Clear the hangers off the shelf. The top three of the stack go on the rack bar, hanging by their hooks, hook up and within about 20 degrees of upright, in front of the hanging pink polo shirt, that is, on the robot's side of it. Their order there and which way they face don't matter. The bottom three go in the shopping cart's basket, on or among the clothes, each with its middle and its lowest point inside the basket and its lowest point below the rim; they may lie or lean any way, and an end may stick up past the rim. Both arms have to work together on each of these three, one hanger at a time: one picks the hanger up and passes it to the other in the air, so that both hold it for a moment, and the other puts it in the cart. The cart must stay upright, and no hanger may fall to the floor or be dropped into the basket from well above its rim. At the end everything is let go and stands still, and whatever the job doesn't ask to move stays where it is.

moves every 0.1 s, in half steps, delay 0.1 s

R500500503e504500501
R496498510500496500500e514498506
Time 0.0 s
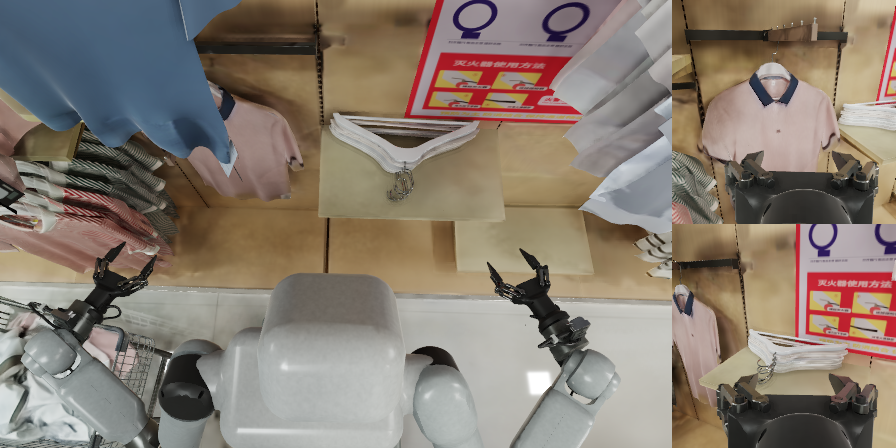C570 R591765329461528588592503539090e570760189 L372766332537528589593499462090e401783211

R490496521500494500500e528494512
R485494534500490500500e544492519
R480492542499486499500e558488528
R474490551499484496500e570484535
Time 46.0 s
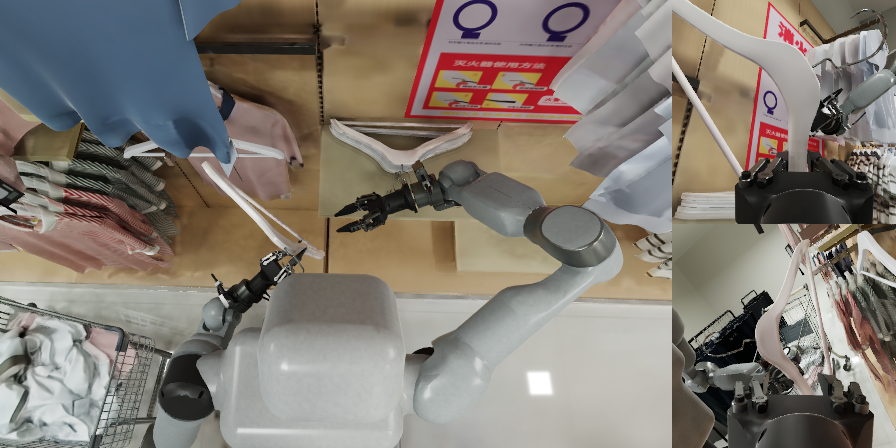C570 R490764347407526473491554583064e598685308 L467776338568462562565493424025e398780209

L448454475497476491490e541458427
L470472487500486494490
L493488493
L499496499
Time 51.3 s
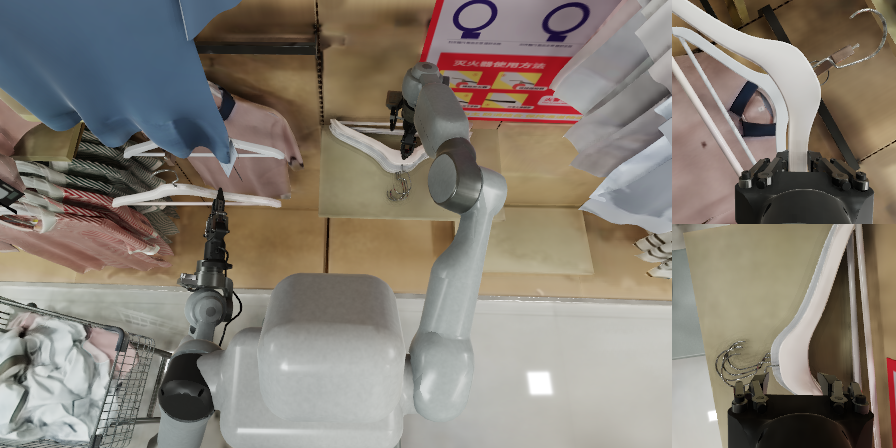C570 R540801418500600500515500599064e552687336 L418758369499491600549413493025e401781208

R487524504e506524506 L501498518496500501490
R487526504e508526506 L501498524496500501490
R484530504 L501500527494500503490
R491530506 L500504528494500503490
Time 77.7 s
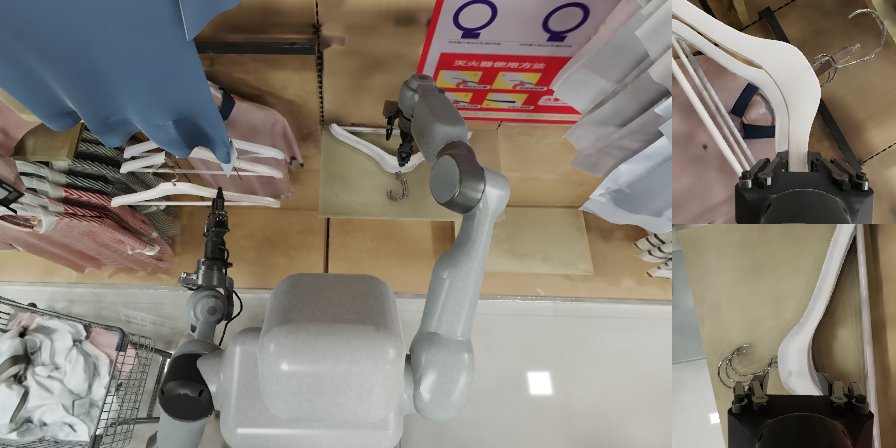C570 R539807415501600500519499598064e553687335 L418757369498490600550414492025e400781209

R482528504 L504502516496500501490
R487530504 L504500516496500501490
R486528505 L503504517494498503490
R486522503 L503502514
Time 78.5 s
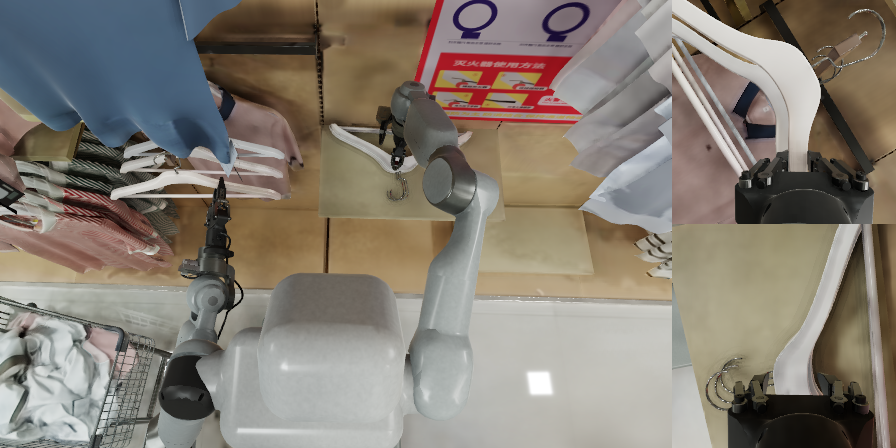C570 R536816416501600500519500598064e552695338 L418757376498497600551414498025e398786219

R494516497 L503508517
R500514500 L498502516496500501490
R501510501 L500506514
R500506500 L501506510
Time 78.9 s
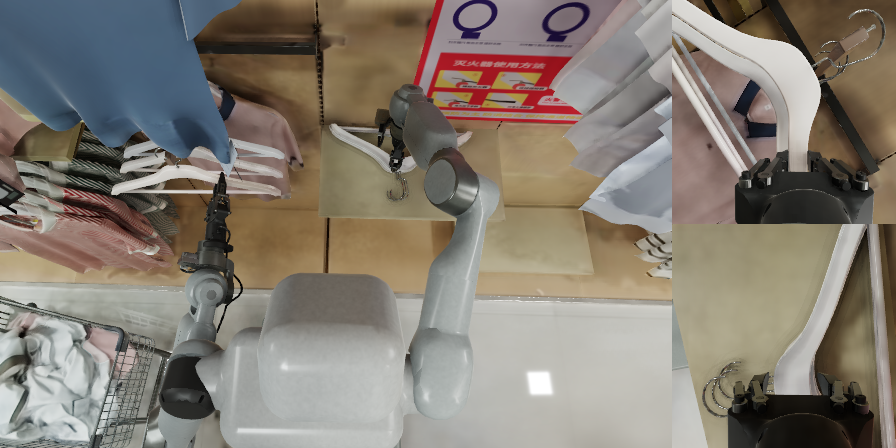C570 R536818416500600500519500598064e553697338 L418757379498499600552414500025e398787222

R497504500 L501514507
L501516507
L501514507497500500490
L501510504
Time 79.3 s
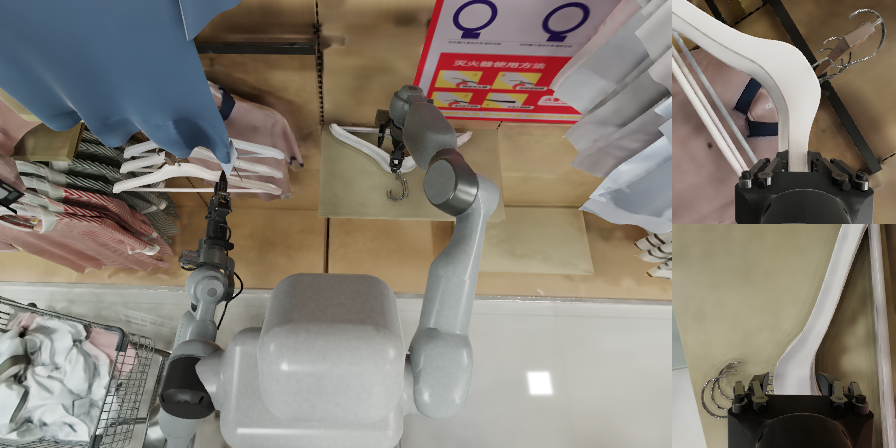C570 R536819416500600500519500598064e553698338 L418759380498499600552414500025e397788223

R499500501500500500460e513510499 L501510501
R499500501500500500460e513510499 L501514501
R496502499499502504460 L501516501
R500502497499500501460 L500516500
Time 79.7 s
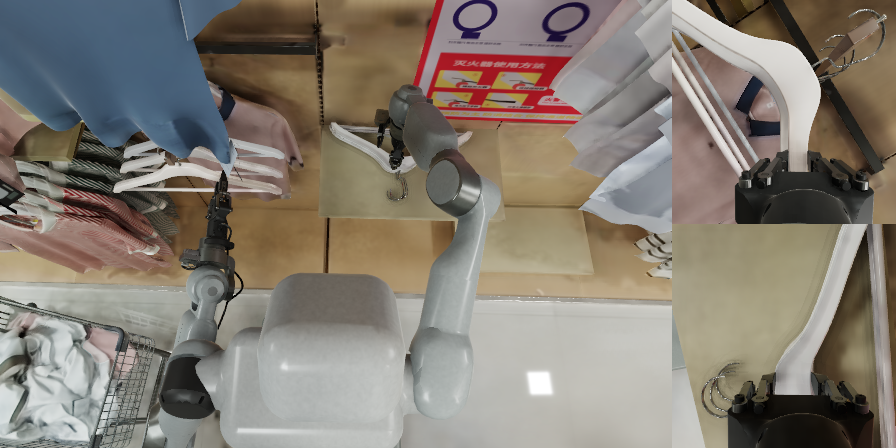C570 R535819417500600500519500598046e554699338 L418760381498499600552415500025e398788224

R503502497499500499460 L500516500
R503502497499500499460 L500518500
L501518499
L501518499
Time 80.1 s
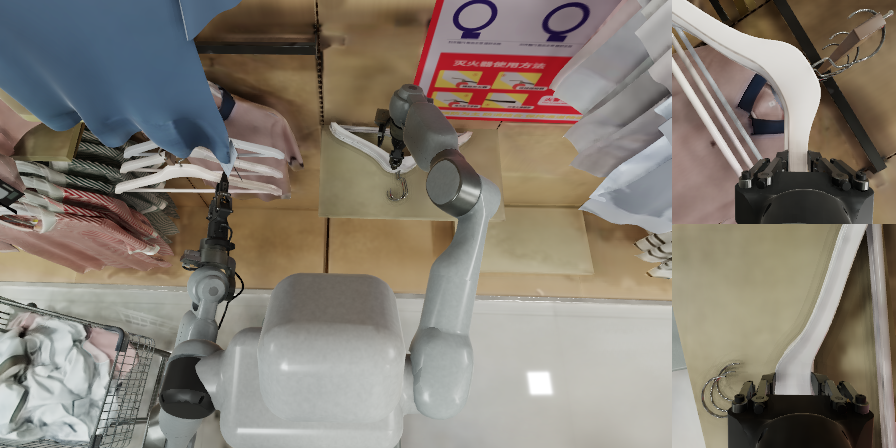C570 R535818417500600500519500598046e554699338 L418762381498499600552415500025e398788223

L500512500
L500508500
L500506500
L500506500
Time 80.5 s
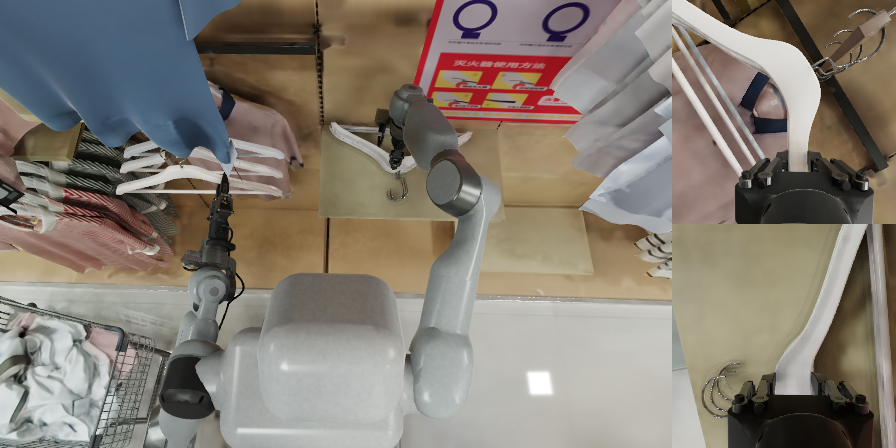C570 R535819417500600500519500598046e554699338 L418763381498500600552415501025e398788223

L500506500
L500504500
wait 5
L500502500500500500540
L500500500500500500540
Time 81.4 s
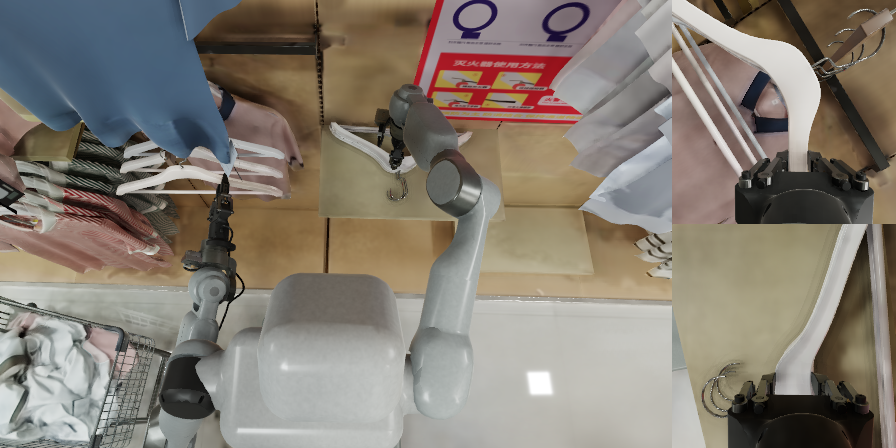C570 R535819417500600500519500598046e554699338 L418763381498500600552414501029e398788223

L501500499500500500536
L501500499500500500517
L500500500500500500505
hold
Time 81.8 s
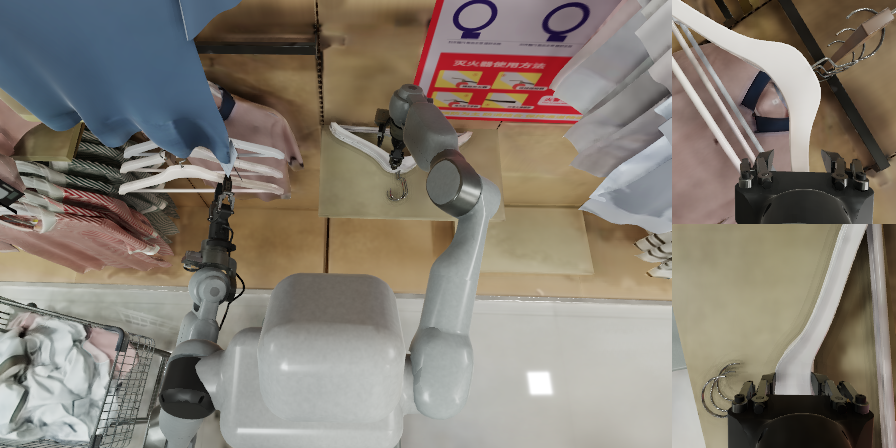C570 R535819417500600500519500598046e554699338 L419763381498500600552414501065e398788222

hold
hold
hold
hold
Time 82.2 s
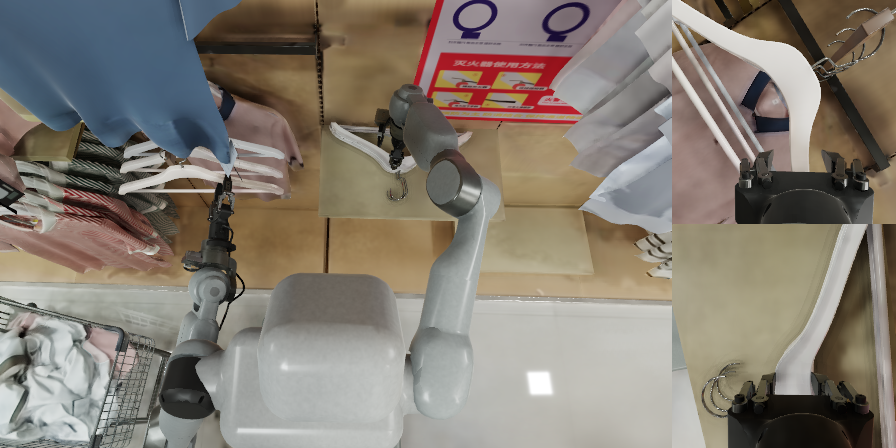C570 R535819417500600500519500598046e554699338 L419763381498500600552414501065e398788222

L500496494
L502494490
L500482475
L499474462504500501500
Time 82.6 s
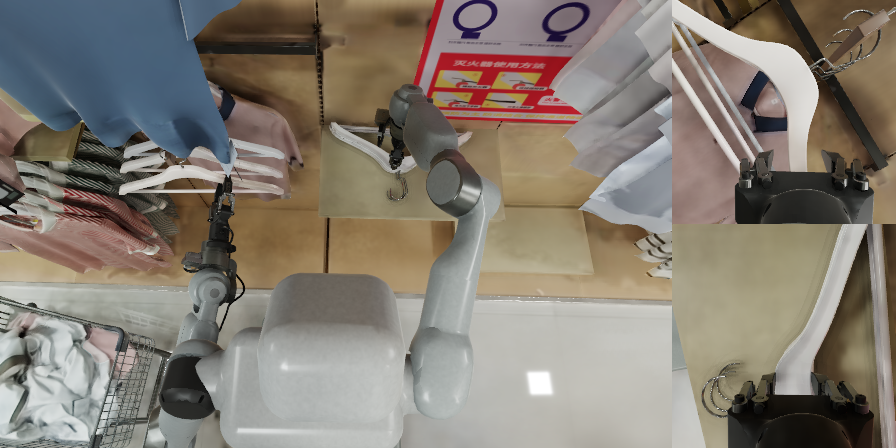C570 R535819417500600500519500598046e554699338 L419762378498500600552414501065e398786220

L503470460511502503500
L506476463517504506500
L507482470523508509500
L509488477527508510500
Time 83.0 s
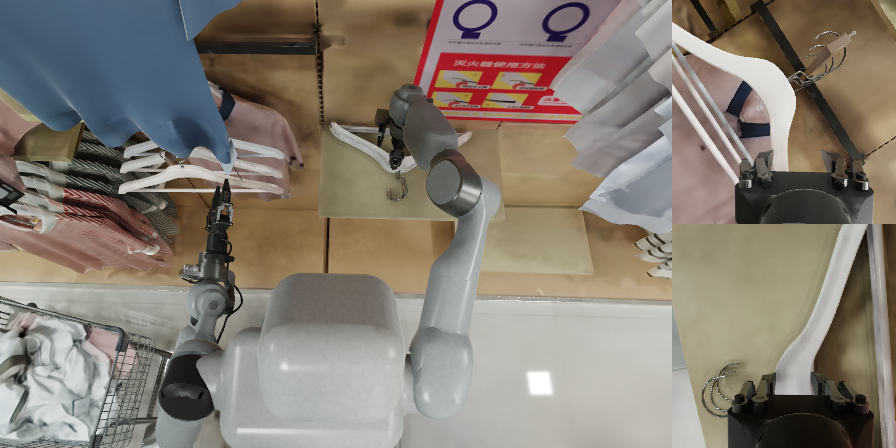C570 R535819417500600500519500598046e554699338 L421755371503486599555417487065e398782212

L506496483528508512500
L509498483528508512500
L509498483528508512500
L509498483528510512500
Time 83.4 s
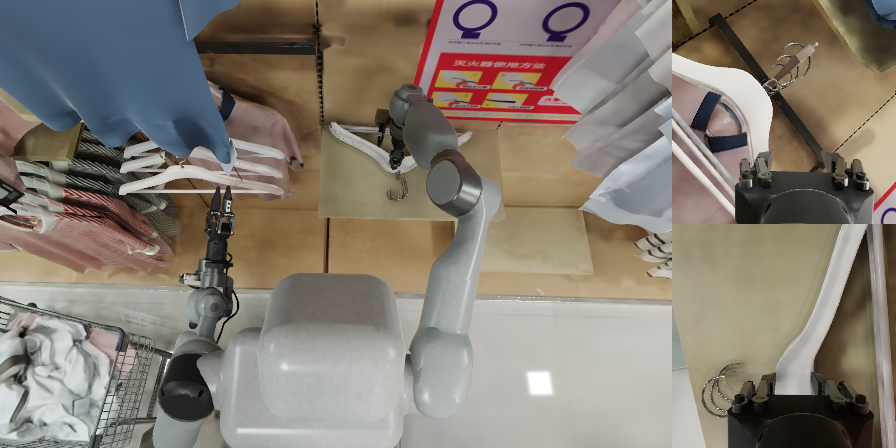C570 R535819417500600500519500598046e554699338 L423751366511464593560428465065e397781210

L509496486528510512500
L509494486528508512500
L507496487525506509500
L507498490521506507500
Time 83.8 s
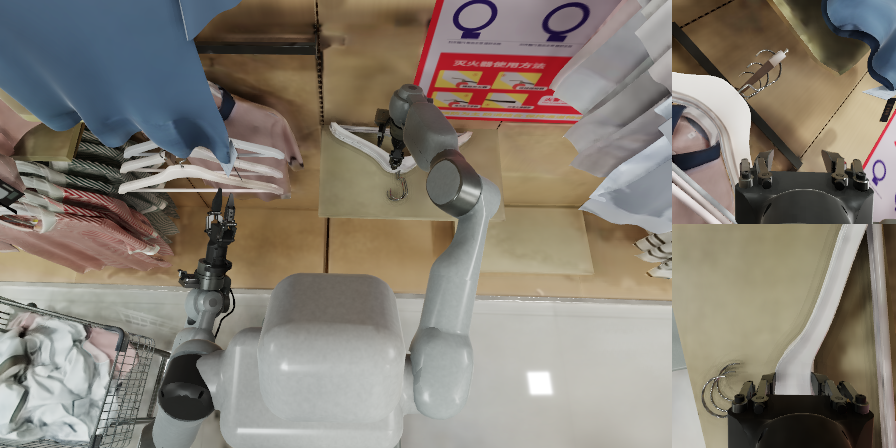C570 R535819417500600500519500598046e554699338 L425748362520446582562442447065e396782213

L503502497510504504500
L499504501
hold
hold
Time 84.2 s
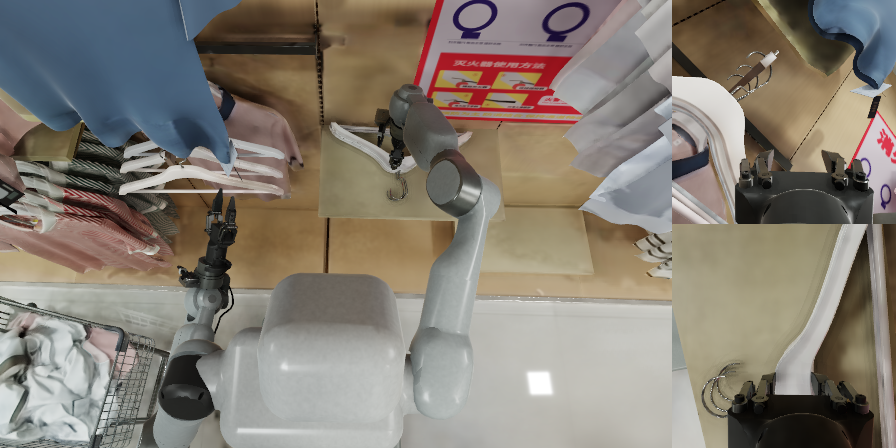C570 R535819417500600500519500598046e554699338 L426749362522443579562446443065e396783215

hold
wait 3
L514510500503502506500e500504508
L557536501510512521500e497512525
L610576496515526538500e492522549
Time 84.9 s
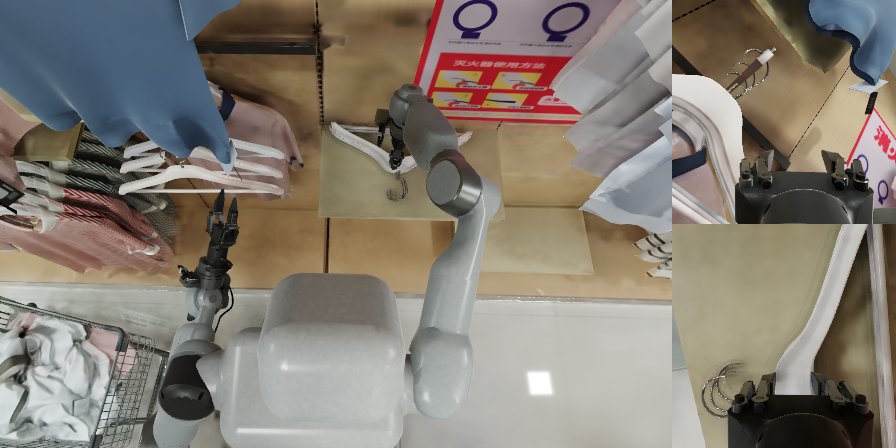C570 R535819417500600500519500598046e554699338 L431751361530442576564453439065e395784218

L650620482519538551500e489526566
L667662463519548560500e486524578
L659692443516554562500e485522579
L625696428512554558500e488516573
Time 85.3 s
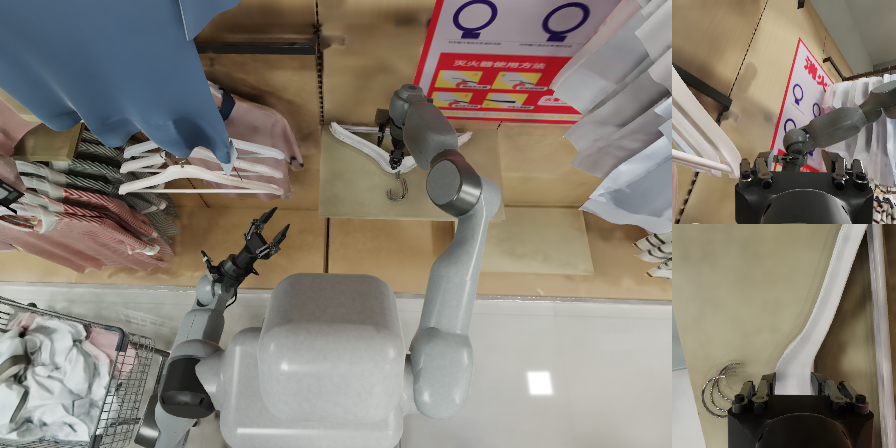C570 R535819417500600500519500598046e554699338 L466782352576456548549490414065e393788231

L583668430506546547500e491510559
L542608454502530528500e492506538
L514542483500510511500e497502517
L504510499
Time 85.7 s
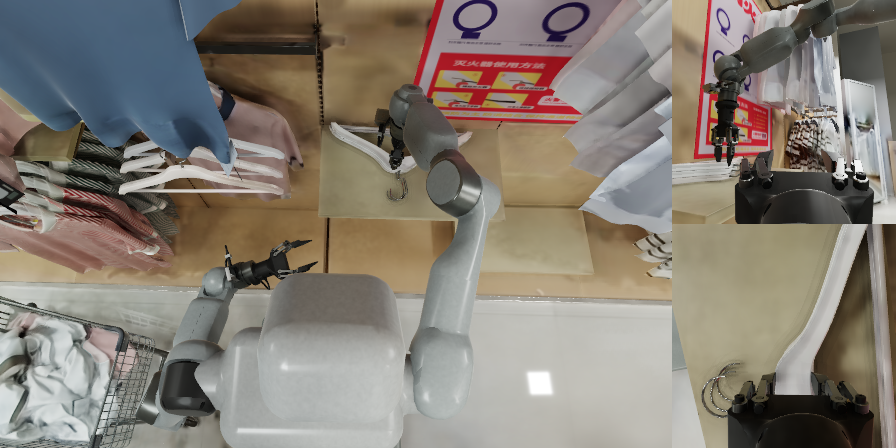C570 R535819417500600500519500598046e554699338 L477806342592474528529502404065e391790240

hold
hold
hold
R500480494
R500458489
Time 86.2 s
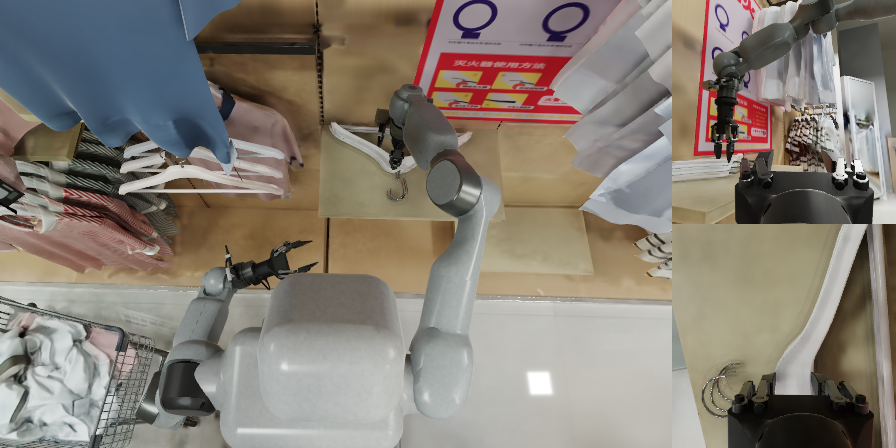C570 R535818415500600499520501598046e555697338 L477806342593474528530502405065e391790240

R496434482501502504490
R495418477501504507490
R486414460497508511490
R481414446494510514490
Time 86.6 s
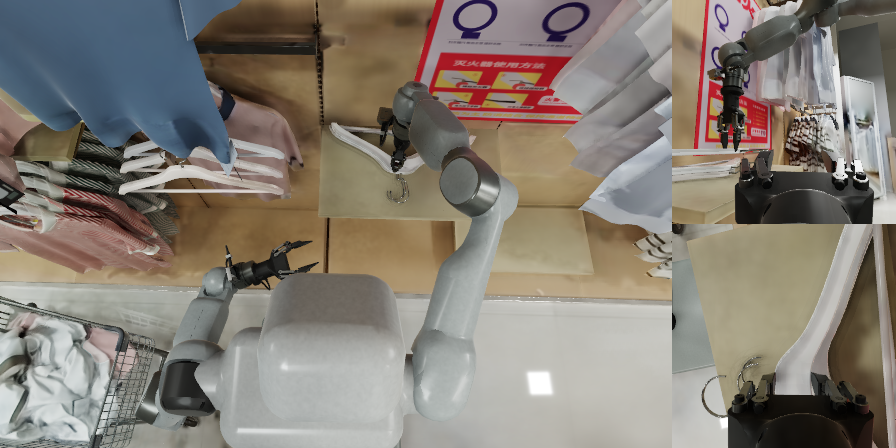C570 R534807407496600495523506597046e562688333 L477806342593474528530502404065e391790240

R477414433493512518490
R476414426493514521490
R474414425491514523490e545426443
R476414423491514523490e535424438
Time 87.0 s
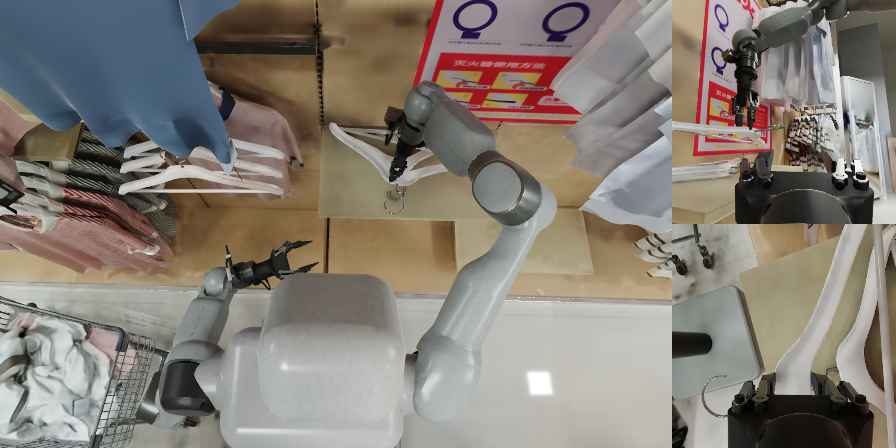C570 R528792390480597488531518593046e572676324 L477806342593474528530502404065e391790240

R484416423493514518490
R483418422493514518490
R476420423491514520490e533444431
R474422425491514523490e522442431
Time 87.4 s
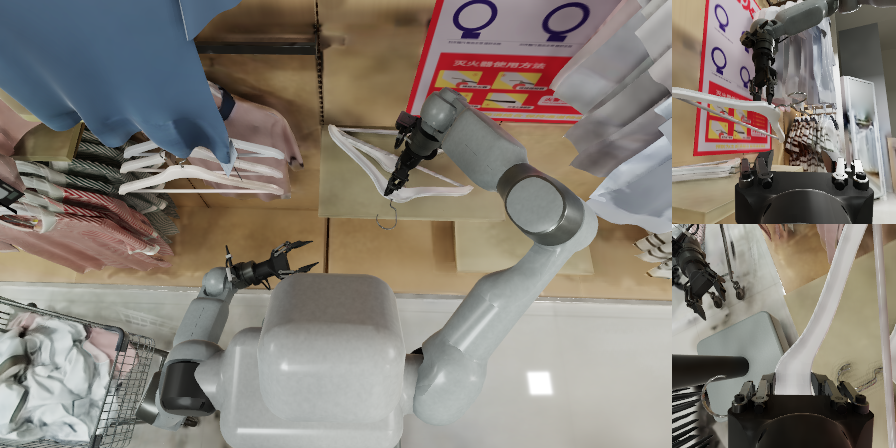C570 R523777373465592482537531587046e580666312 L477806342593474528530502404065e391790240

R475438437495510521490
R471452447497506523490
R478470469497504517490e503476469
R468482476500502523490e497482483
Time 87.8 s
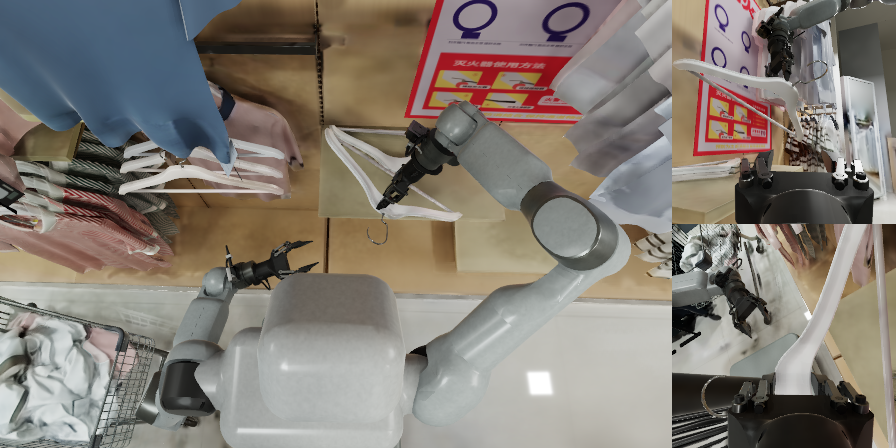C570 R517768361450584479536542583046e586661303 L477806342593474528530502404065e391790240

R457490473501500527490
R445498470500498534490
R442504475501498538490
R438506477499498540490e531546512
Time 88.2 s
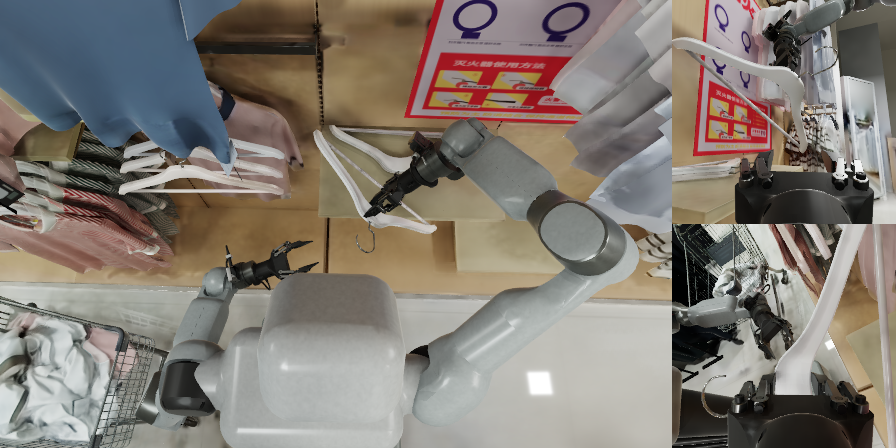C570 R506768355433571478524549584046e589664302 L477806342593474528530502404065e391790240

R437506475499498540490e525548517
R438508474500496537490
R441508474498496535490
R463504485500498523490
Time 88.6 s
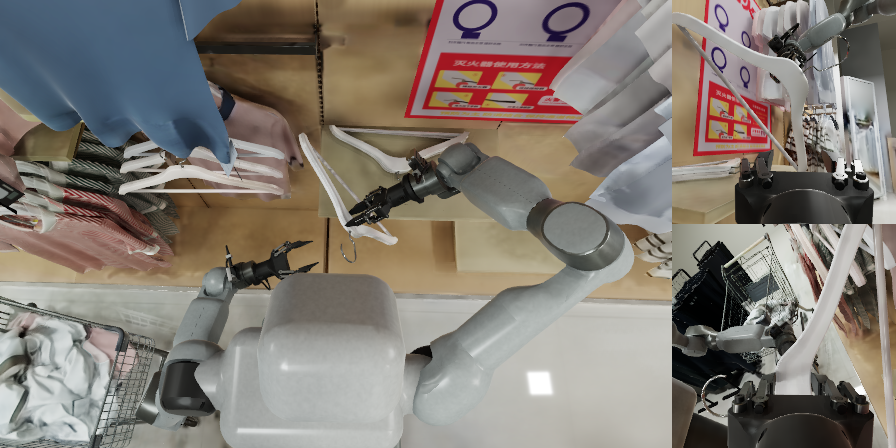C570 R493770348416549475507554584046e594675306 L477806342593474528530502404065e391790240

R469502488500500517490
R465496492501500521490
R466500488500498520490
R475502491501498516490
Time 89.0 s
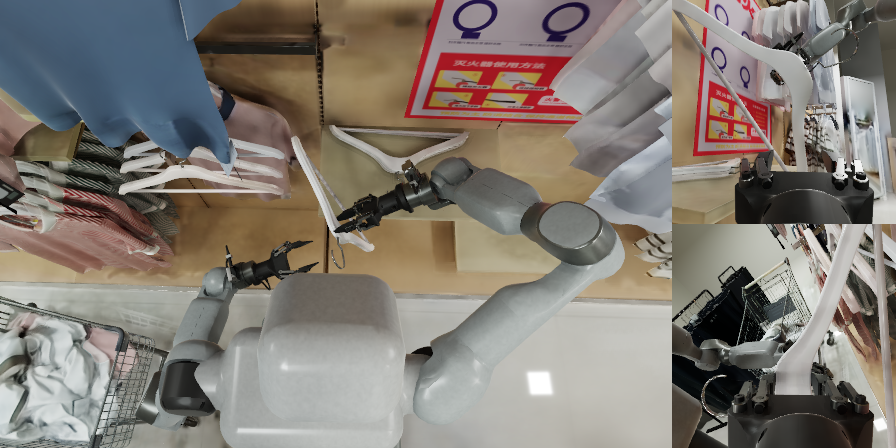C570 R488771346411538474499555583046e595681309 L477806342593474528530502404065e391790240

R479498498501500513490
R482498501501500510490
R484496501501500510490
R487496501503500509490
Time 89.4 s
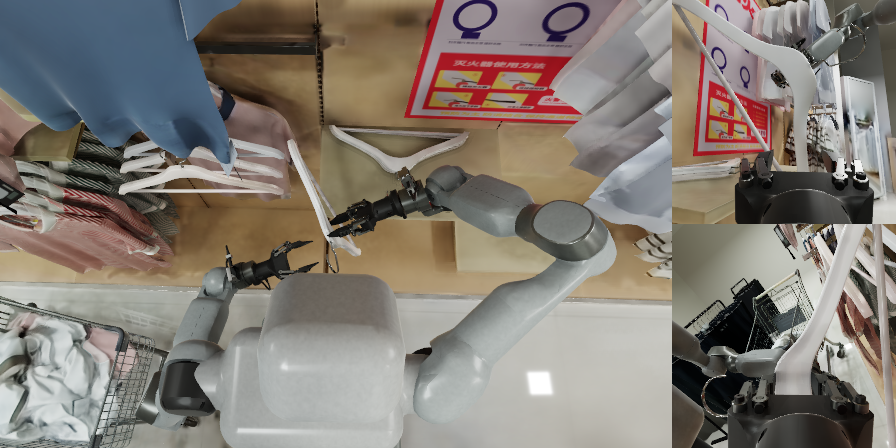C570 R484771344409531473495556583046e595685311 L477806342593474528530502404065e391790240

R487496501501500507490
R486496503501500507490
R486496503503500509490
R490496504
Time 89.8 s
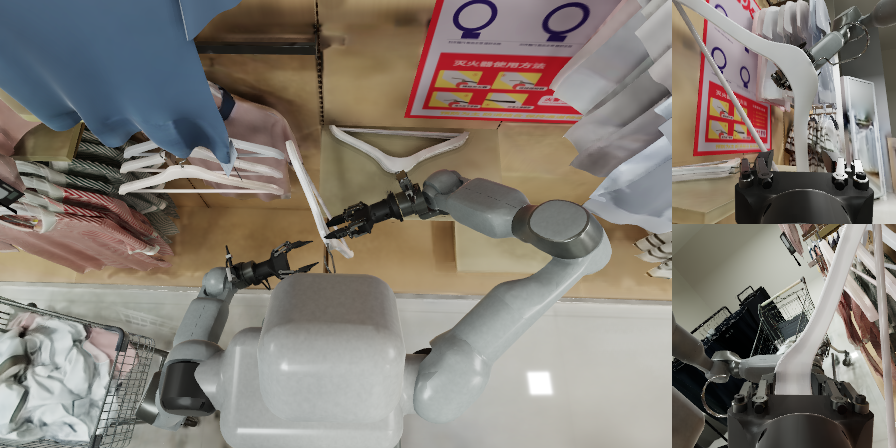C570 R482772343407526473491555583046e595688313 L477806342593474528530502404065e391790240

R494494506
R496492507
R496492507
R497492508
R497492508
R498494507
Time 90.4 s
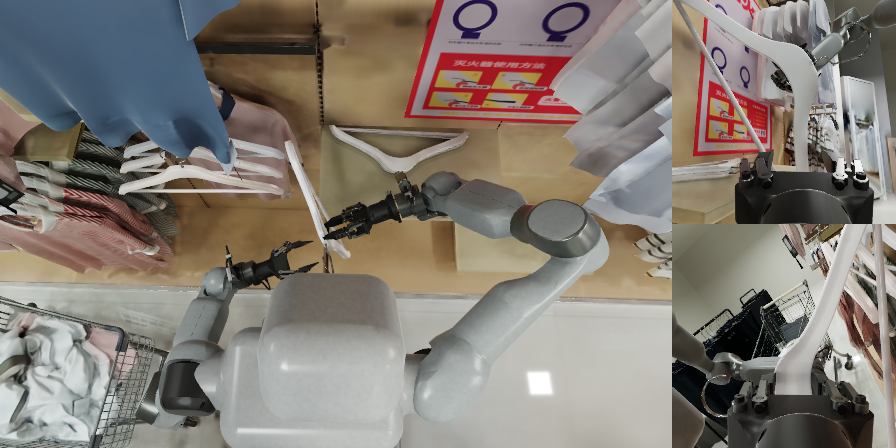C570 R481771343407526473491555583046e595689313 L477806342593474528530502404065e391790240

R499496504
hold
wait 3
L520484506501504499491
L541466510503510497491
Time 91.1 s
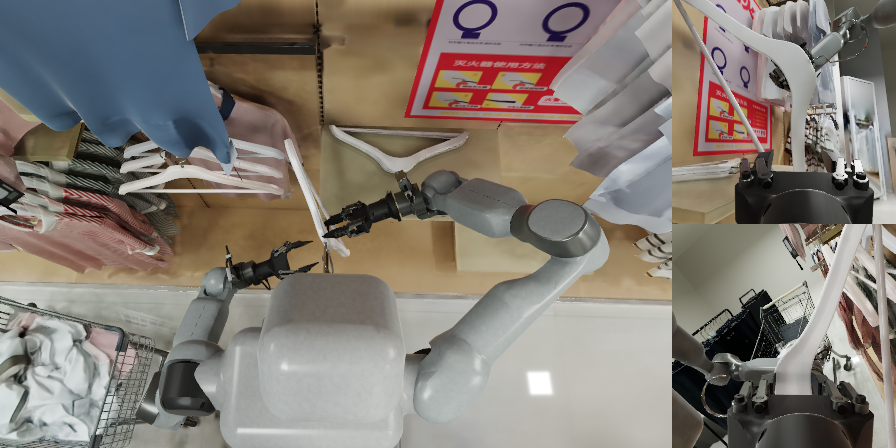C570 R481771344407526473491554583046e595689313 L478805342593474527529502404063e392791241

L555454516504510496493
L558456516504510496500
L539472509503506497500
L518488504
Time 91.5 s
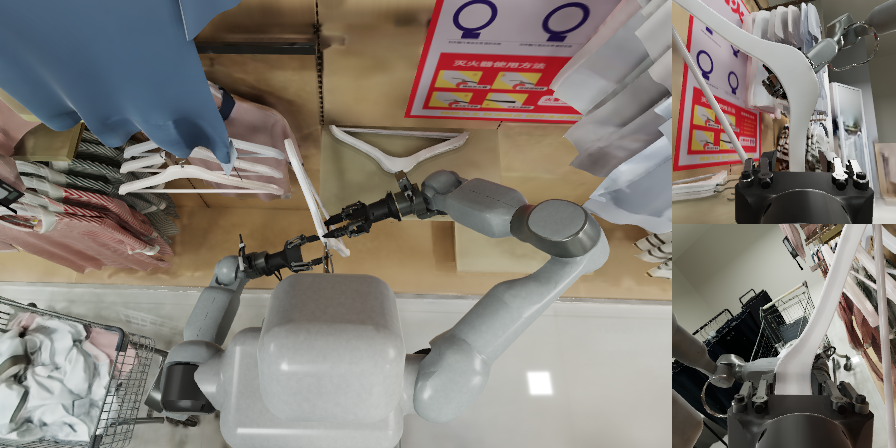C570 R481771344407526473491554583046e595689313 L489797345593471520523504403057e395793246

L508498503
L508496503
L510494504
L510494504
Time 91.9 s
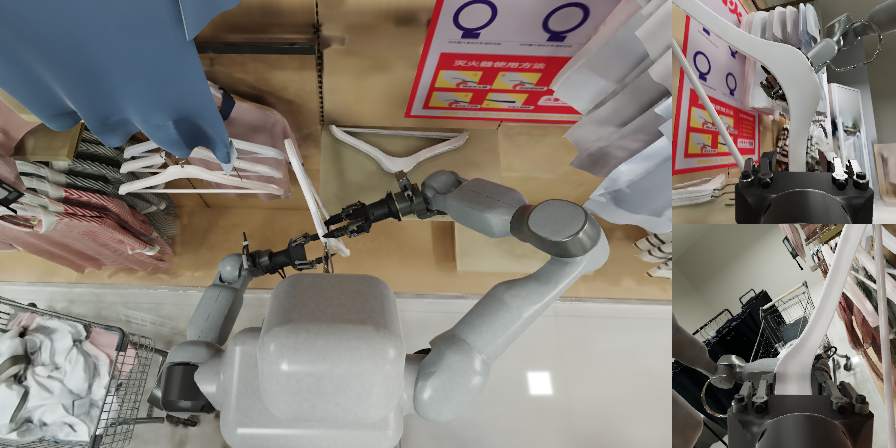C570 R481771344407526473491554583046e595688313 L491797345594471521523504403057e396793247

L508494503
L508496503
L508496503
L508496503
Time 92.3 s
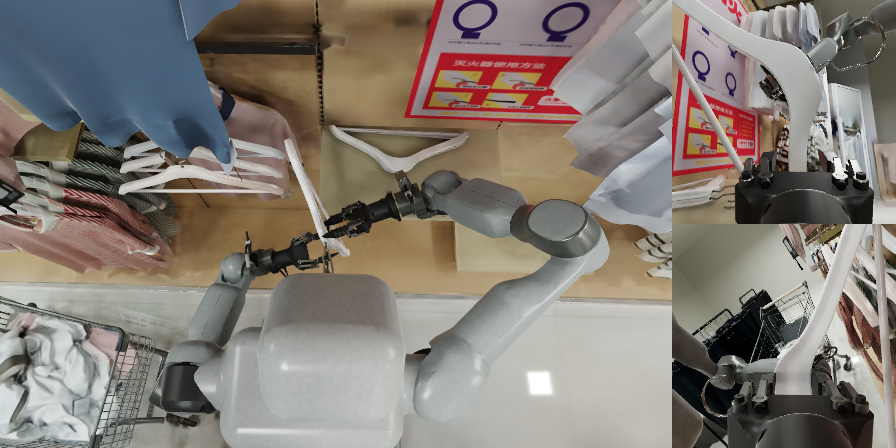C570 R481771344407526473491554583046e595688313 L492796345594471521523504403057e397794248

L508496503
L508496503
L503496503
hold
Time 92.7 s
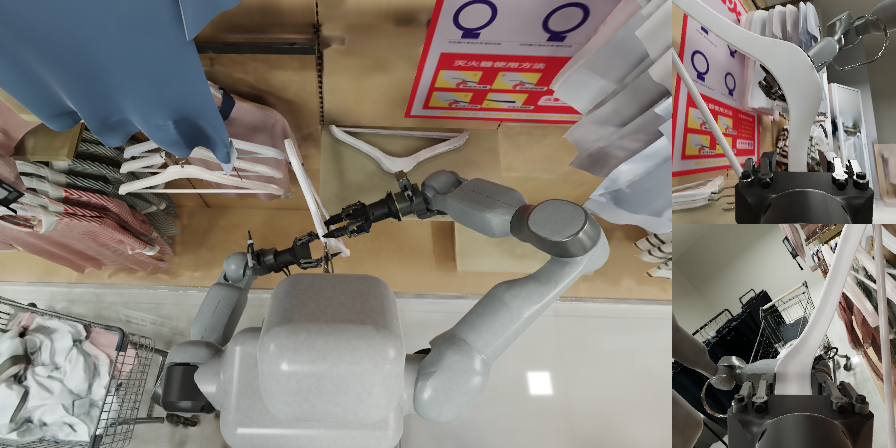C570 R481771344407526473491554583046e595688313 L494796345594471520523504403057e398794248

L500498503500500500460
L500500503500500500460
L499500501500500500460
L500500500500500500474
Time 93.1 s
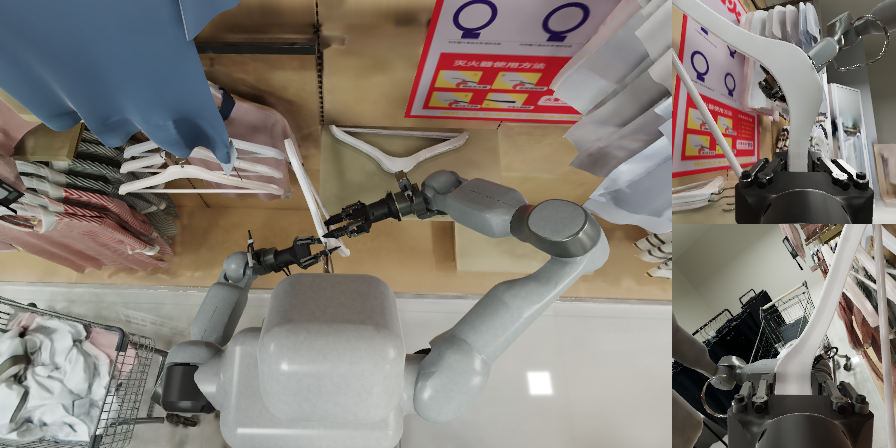C570 R481771344407526473491554584046e595688313 L494795346594471520523504403025e398794248

L499500501500500500476
L499500501500500500476
L500500500500500500476
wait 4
R501502499500500500520
R501502499500500500520
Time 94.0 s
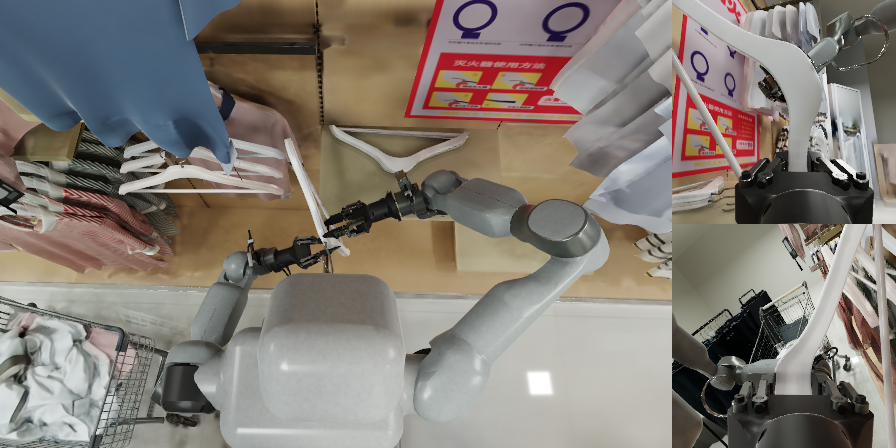C570 R481771344407526473491554584047e595688313 L494795346594471520523504403025e398794248

R501500499500500500517
R501502499500500500506
R501502499
R500500500
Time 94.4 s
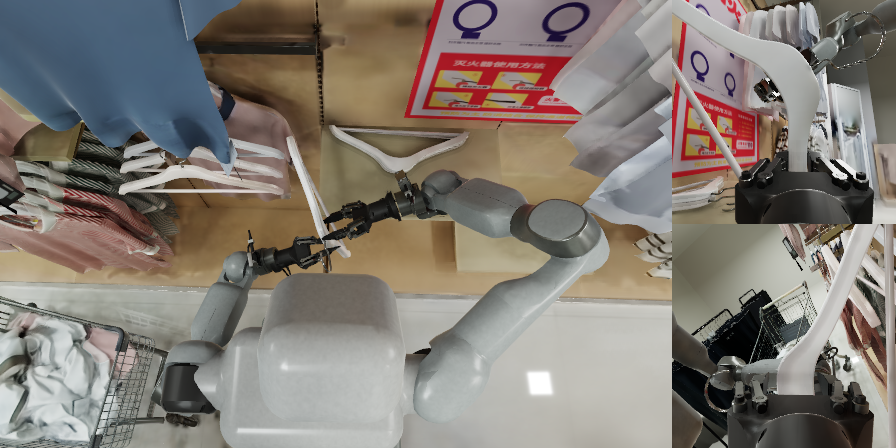C570 R481771344407526473491554584064e596688312 L494795346594471520523504403025e398794248

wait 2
R501500499
R521486505
R541470510
R548466520
R544468522
R525484514
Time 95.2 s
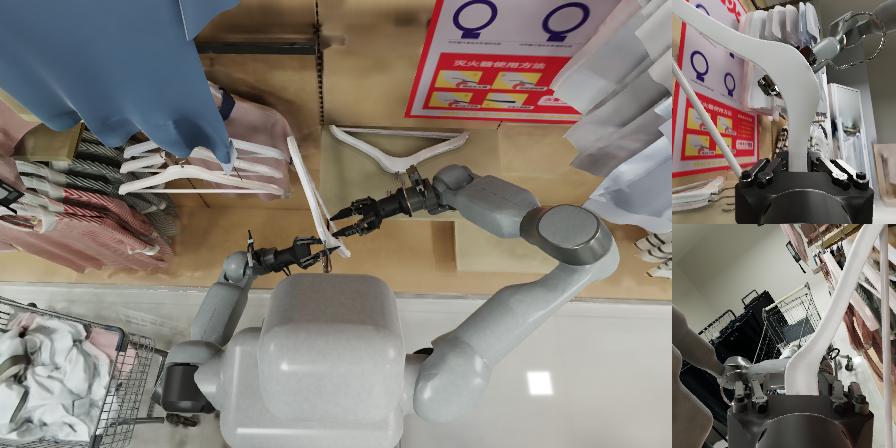C570 R489765345407525473490555583064e598687309 L494795346594471520522504403025e398794248

R511496509
R503500503
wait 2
L483488491496492501490
L466476483491484503490
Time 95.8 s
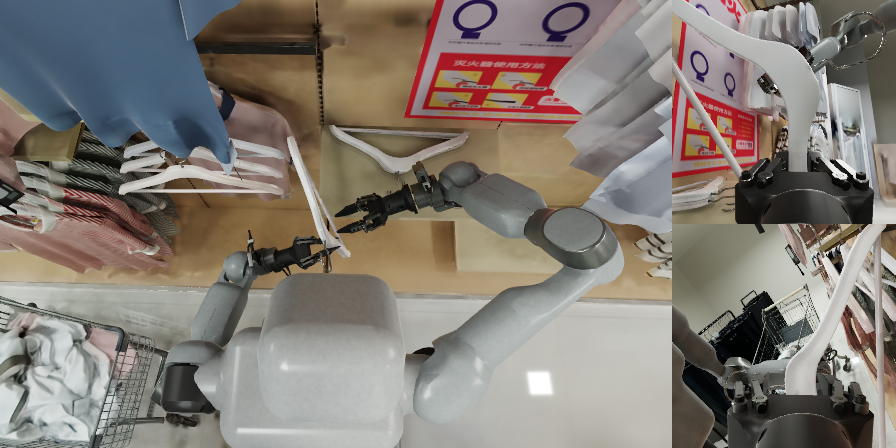C570 R490764346407525473491554584064e599686307 L492795346593472523525503403025e396792244

L452462468489478506490
L448450464487472504490
L445446458487472504490
L445446458487472507490
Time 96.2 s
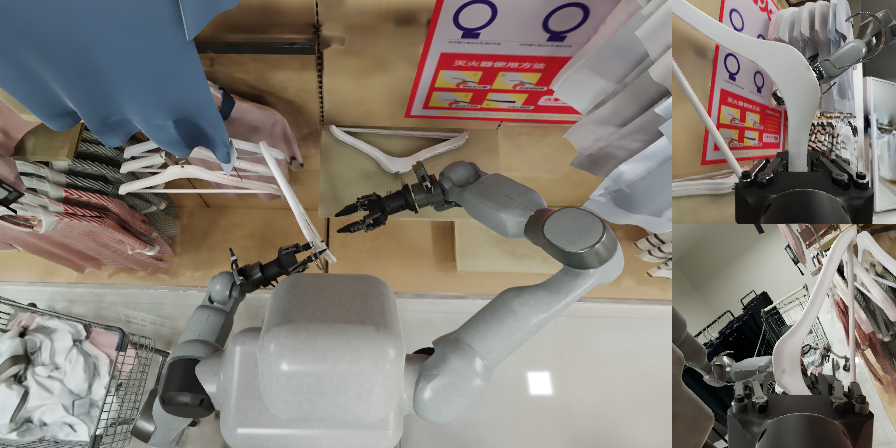C570 R490764346407526473491554584064e599686307 L481788340587478544544494410025e390784224

L443446461487472507490
L444444460489472506490
L445446461487472507490
L445448461486472505490
